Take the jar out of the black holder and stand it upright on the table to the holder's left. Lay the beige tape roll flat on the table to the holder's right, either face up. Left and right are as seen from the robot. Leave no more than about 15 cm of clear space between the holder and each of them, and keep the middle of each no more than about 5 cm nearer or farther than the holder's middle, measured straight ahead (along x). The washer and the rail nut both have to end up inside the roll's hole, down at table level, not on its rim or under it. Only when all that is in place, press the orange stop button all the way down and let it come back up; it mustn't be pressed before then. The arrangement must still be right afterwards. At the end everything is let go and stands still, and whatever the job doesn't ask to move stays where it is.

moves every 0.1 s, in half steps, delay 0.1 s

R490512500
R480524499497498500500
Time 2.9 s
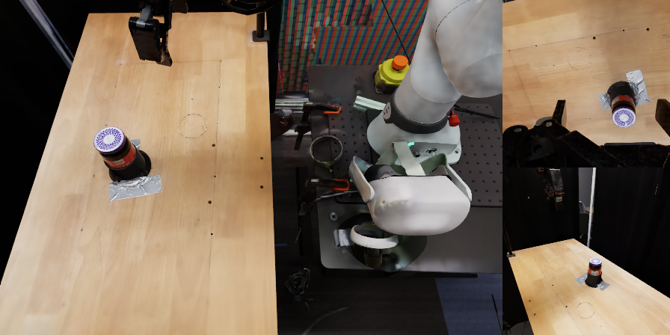C563 R470586342494598520483518403088e592510353

R462542498496496498500
R449554497494494499500
R440562498493492497500
R435564502493490497500
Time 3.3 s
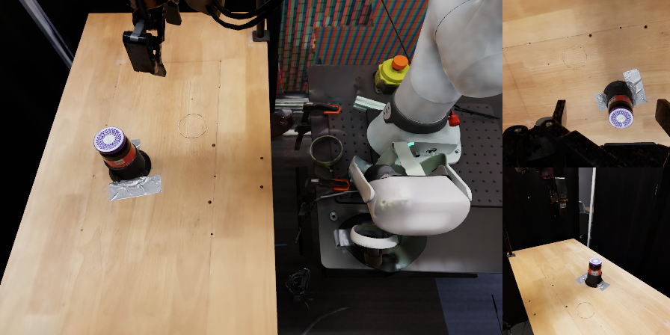C563 R466591341494598518484517403088e587510353

R433562503493490497500
R432560504493490497500
R429558504493490497500
R429556504493490497500
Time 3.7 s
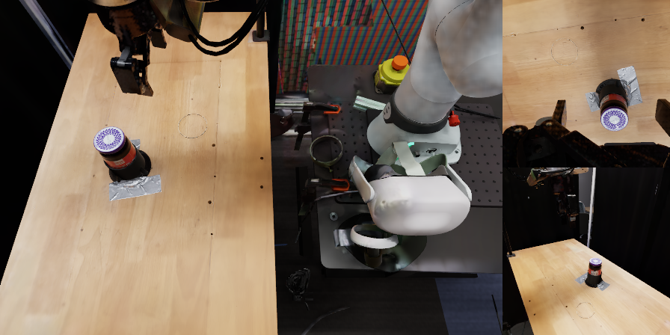C563 R458602340495599514487514402088e577511354

R429556504493490497500
R429558504495490496500
R426558503495490496500
R426560503493490497500
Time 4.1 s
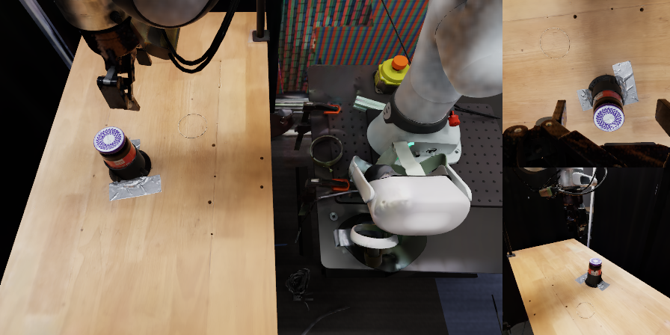C563 R450611340497599511491510401088e566513355

R425560504494490499500
R426560506494490499500
R427560505494490499500
R427560505496490498500
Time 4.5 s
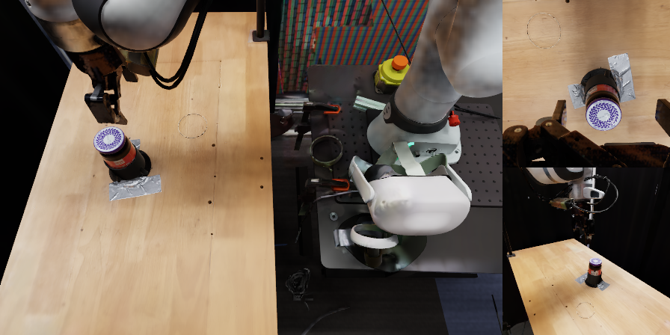C563 R442620339498600507495507400088e555517356

R426560506496490498500
R426560506496490498500
R426562506494490499500
R426564506494490499500
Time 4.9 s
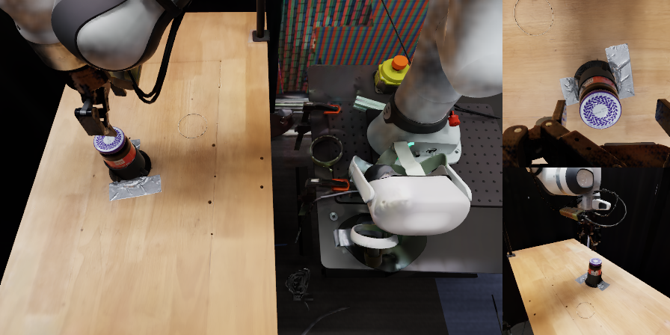C563 R433630339499600504498504400088e545523357

R429566507494490499500
R433570506494490499500
R443574506497492500500
R453578506498494501500
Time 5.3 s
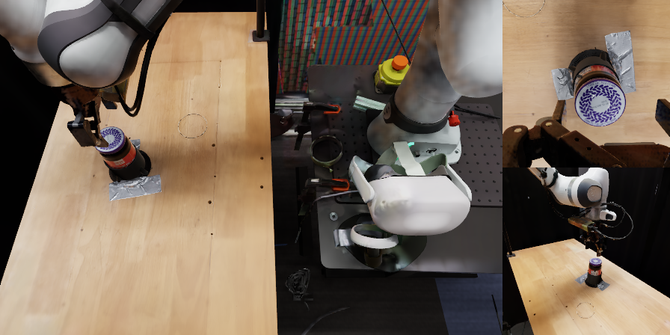C563 R426640338501600501502501400088e535530359

R466576507
R476568507
R483556507
R486534508
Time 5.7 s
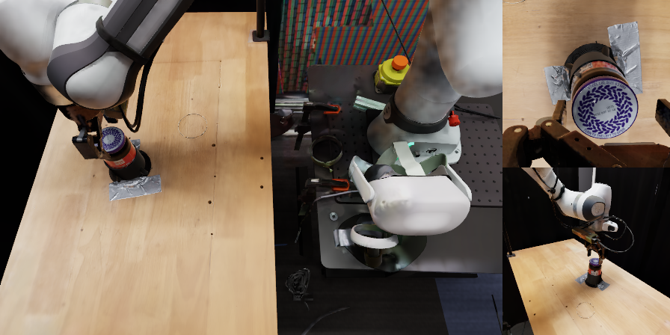C563 R422652338501600499502499400088e529536359

R489526508
R489520508
R489520508
R490522510
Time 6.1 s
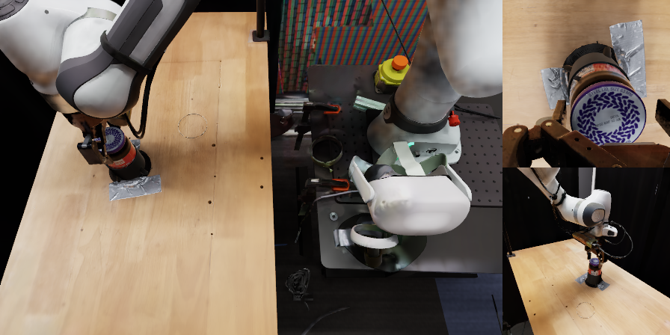C563 R422656338501600499503499400088e527538359

R490522510
R491522509
R491520509
R490516507
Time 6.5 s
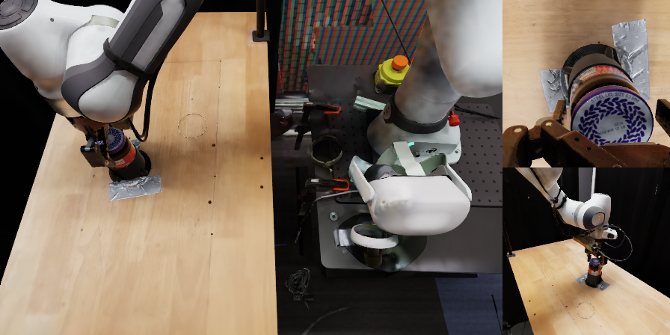C563 R422659338501600499503499400088e526539360

R490510507
R490504507
R490502507
R491500509
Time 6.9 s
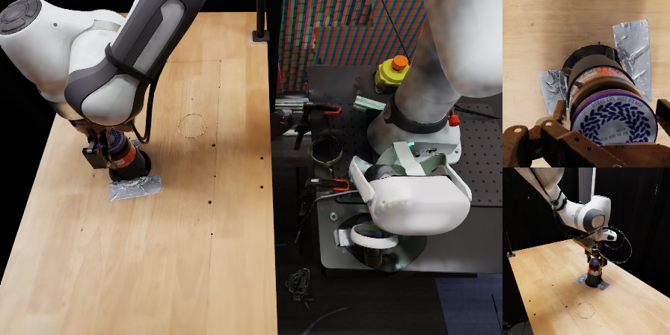C563 R422661338501600499503499400088e525540360

R492500506
R495502503
hold
hold
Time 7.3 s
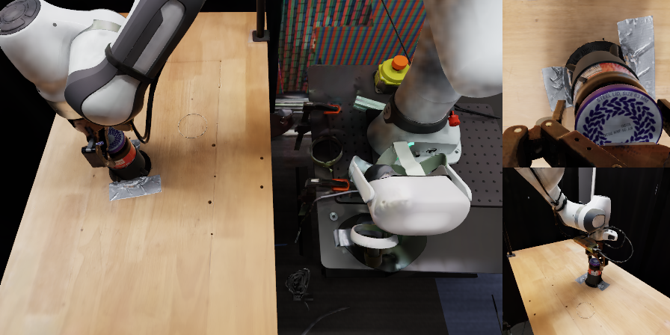C563 R421661339500600500504500400088e525540359

hold
hold
hold
R500498500499498498460
R500498500499498498460
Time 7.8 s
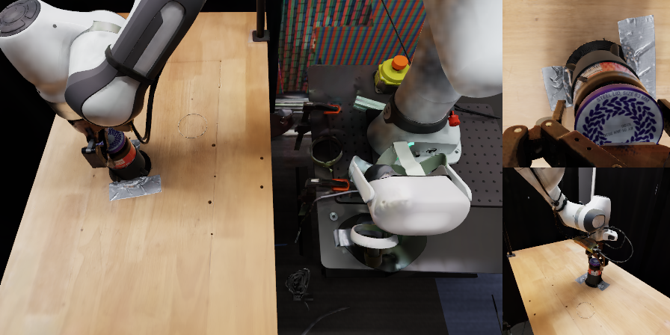C563 R421661339500600501504501400086e525540359

R502498499499500498460
R503500500499500498460
R504500499499500498460
R504500499499500498460
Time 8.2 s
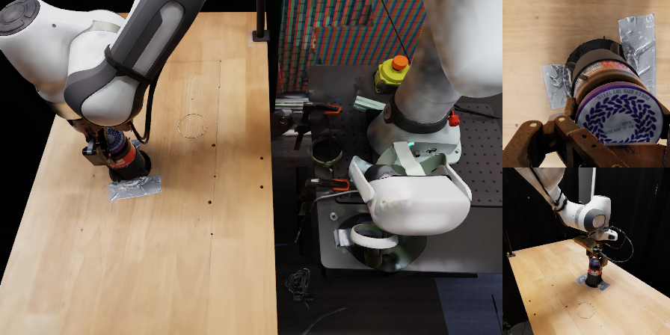C563 R420661339500600500504500400071e525540359

R504476499499500498460
R504452499
R504410499
R504370499
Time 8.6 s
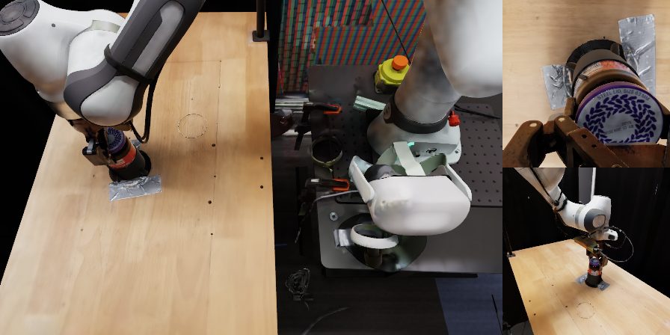C563 R420660339500600501505501400071e525540359

R504340492
R507326485
R509358461497492500490
R510396441497484500490
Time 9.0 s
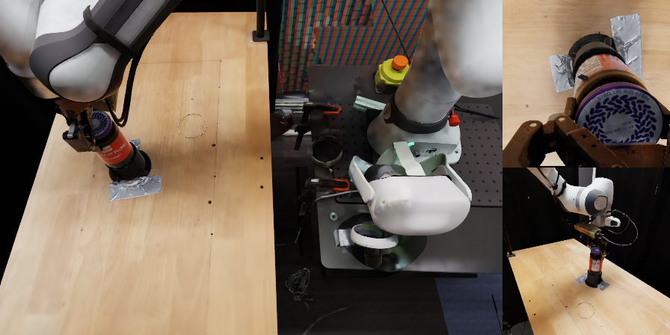C563 R419643338500600501505501400071e529535358

R510440424499480498490
R508468418499480498490
R504480419499480498490
R498484421500480500490
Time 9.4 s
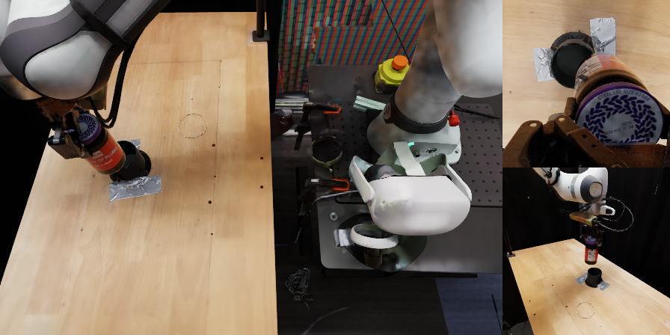C563 R420635328500600500514500401071e531533356

R492486423500480500490
R488486425503480500490
R488488425503478500490
R487492426503478500490
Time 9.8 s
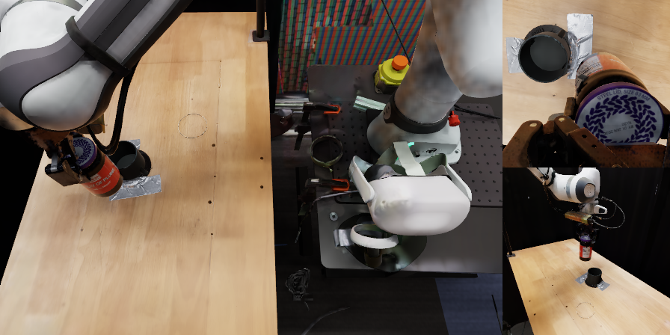C563 R421637315501600499525499403071e529536353

R489506432503480500490
R488518438501480502490
R488534455501486502490
R487546468501492502490
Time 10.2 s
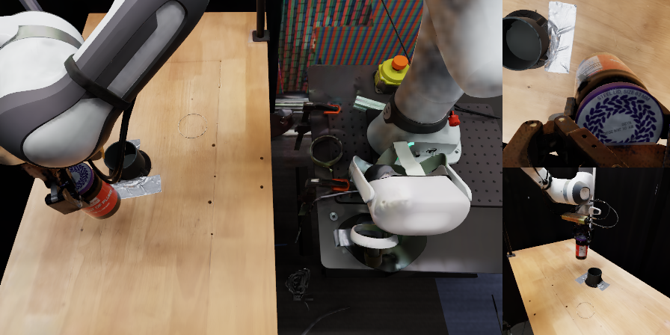C563 R421641305501600500535500406071e526540349

R483552483
R480554489
R479534495499500506490
R480526497500502507490
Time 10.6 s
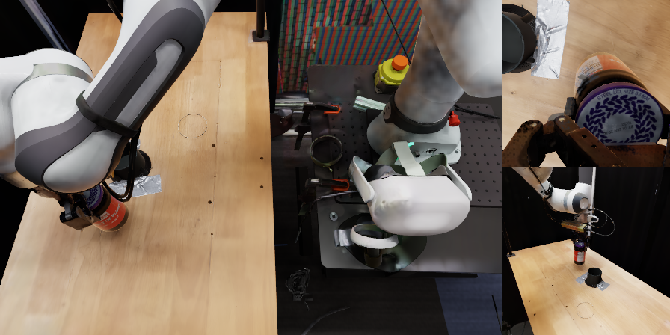C563 R421652302503600500537499407071e523544348

R480518497500502507490
R482514496500502507490
R485508496500502507490
R485504496500502507490
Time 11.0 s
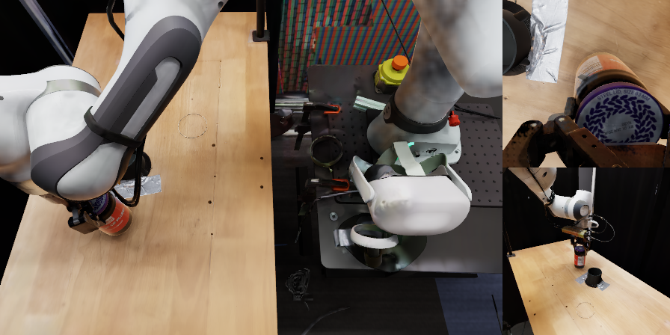C563 R421658302503600500537499407071e521547348

R485500496500502507490
R485500496502502506490
R485498496502502506490
R485500496502502506490
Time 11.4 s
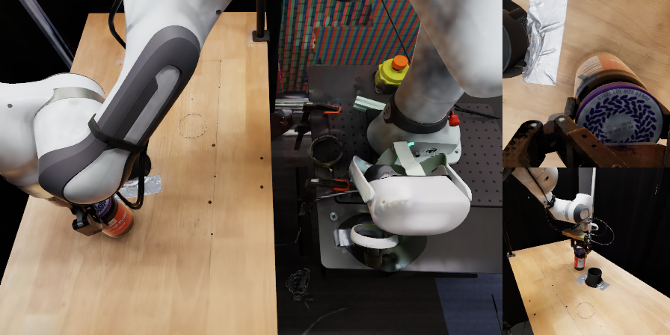C563 R421662302503600500538498407071e520549348

R485502496502502506490
R485502496502502506490
R488502496502502506490
R488502496502502506490
R488502496502502506490
R488502496502502506490
R489502498502502506490
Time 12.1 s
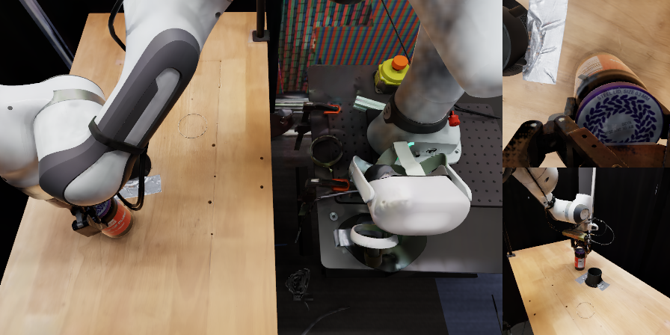C563 R420662302503600500538499408071e519549347

R492502499
R493500497
R496500498
hold
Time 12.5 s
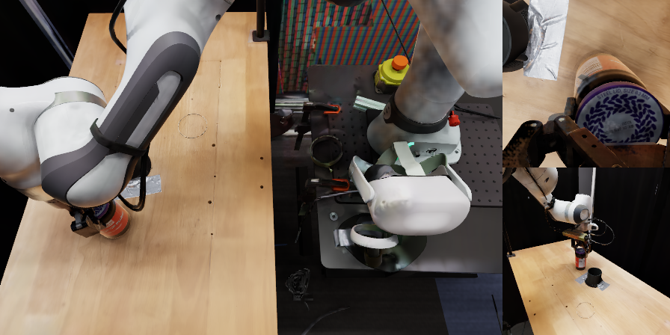C563 R419662302501600501538500408071e519550347

hold
hold
hold
hold
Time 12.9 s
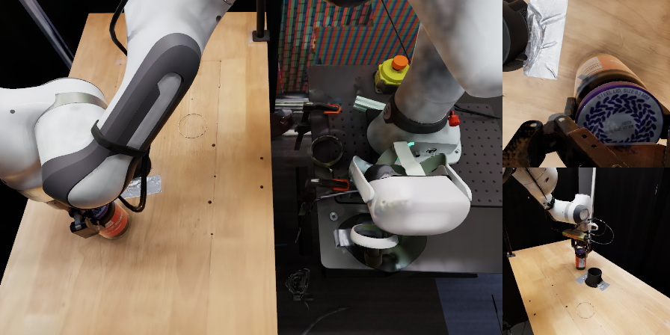C563 R419662302500600501537501407071e519550347

R501500502500500500517
R501500502500500500517
R501500502500500500517
R503500500499500498511
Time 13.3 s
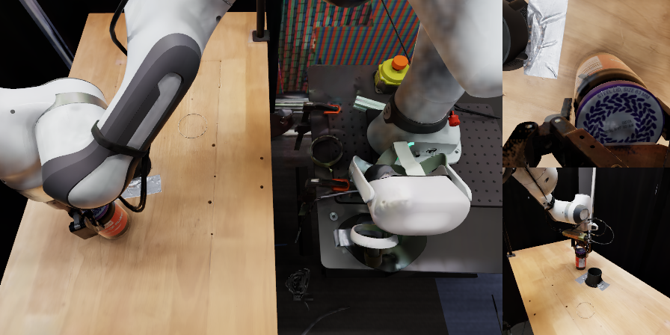C563 R418662302500600501537501407081e519550347

R504476499
R504452499
R516420506499498498500
R531392510499496496500
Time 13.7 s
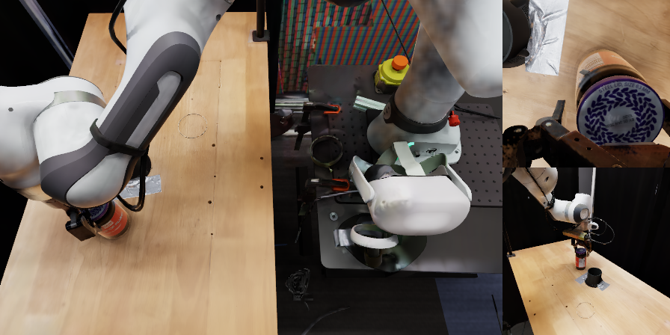C563 R417660302499600501537501407088e520549347

R564408521497486490500
R592436533496478483500
R612470543494472482500
R621490549493470480500
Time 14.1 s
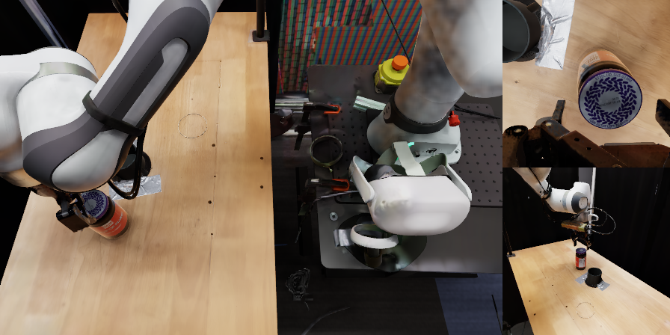C563 R421649303499600501541501409088e525542348

R625496549493468480460
R622496544493468483460
R619492540492468486460
R617490540491468487463
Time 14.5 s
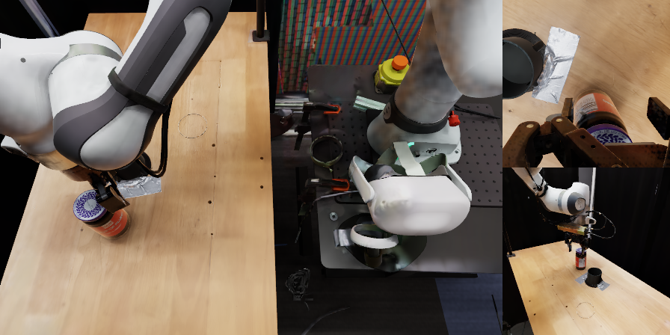C563 R434650310507600500553496415070e530535353

R614490539490468490472
R612490541490468490482
R612492541490468490492
R611492539490468490500
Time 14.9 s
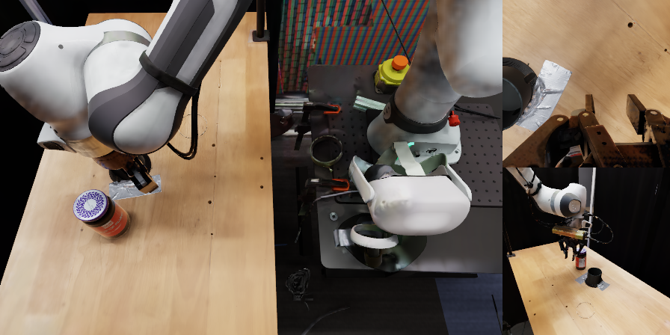C563 R448651316514599499564491424037e536529356

R610492537490468490500
R607492537491470491500
R607490537491470491500
R605490538491470491500
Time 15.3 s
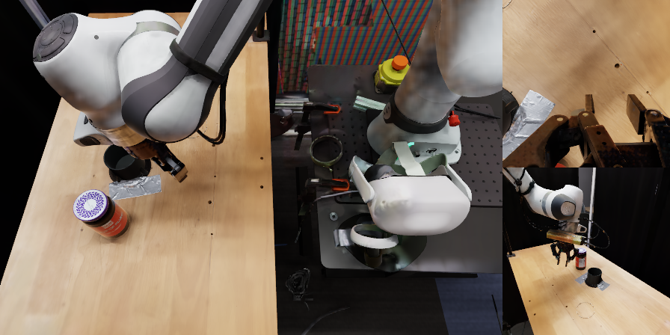C563 R461653321520598499574485434038e543524358

R605490538491470491500
R604490539491468491500
R604492539491468491500
R603492538491470491500
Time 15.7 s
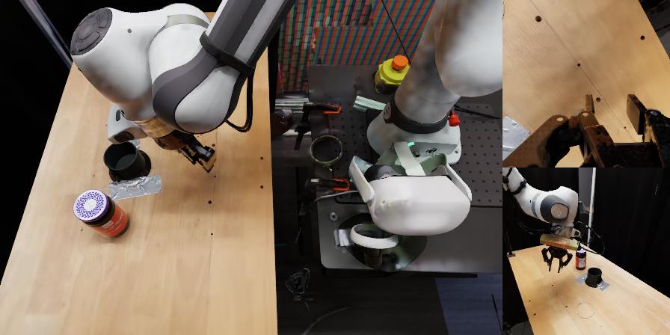C563 R475653327525597500581479445038e550520358

R603492538491470491500
R603490538491470491500
R603490538491470491500
R603490538491470491500
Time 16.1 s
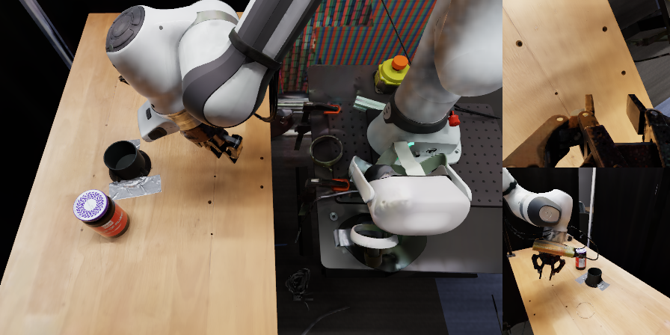C563 R487655333530595502586474457038e557516357

R601490539491470491500
R602490540491468491500
R602490540491468491500
R602490540493470490500
